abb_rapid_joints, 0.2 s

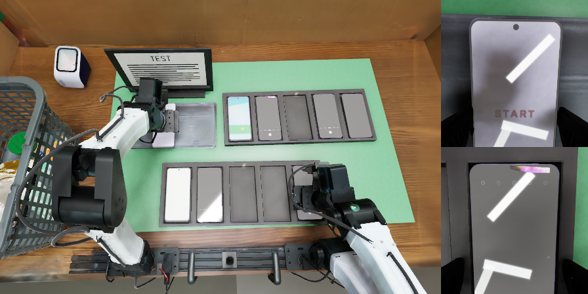R joints 6 51 22 -45 2 6, 173 -238 37, 32 -1 -95, -2 -100 0, 88. L joints -5 111 70 -30 -2 -7, 418 210 32, 33 0 -94, -1 -100 -1, 75. Camera 66 32 791, 33 -1 -94, -3 -100 0
T_ROB_R: MoveAbsJ [6.0,50.8,21.6,-44.5,1.8,6.1], vmax, fine, tool0;
T_ROB_R: g_MoveTo 87.9;
T_ROB_L: MoveAbsJ [-5.3,111.3,69.6,-29.5,-2.2,-6.7], vmax, fine, tool0;
T_ROB_L: g_MoveTo 75.4;

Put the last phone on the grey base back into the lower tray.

T_ROB_R: MoveAbsJ [5.0,48.9,28.4,-51.9,1.1,4.9], vmax, fine, tool0;
T_ROB_R: g_MoveTo 88.7;
T_ROB_L: g_MoveTo 63.7;
